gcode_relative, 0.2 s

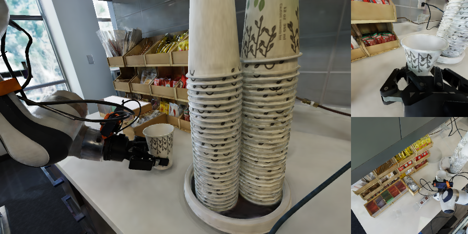R 484 -176 36, 70 -60 -38, -64 -77 2, 67. Camera 209 -508 331, 66 65 -38, 66 -74 -11

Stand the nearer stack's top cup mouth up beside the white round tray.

G91 G1 X-0.5 Y-0.2 Z-2.9 A0.0 B0.1 C-0.1 S67.5
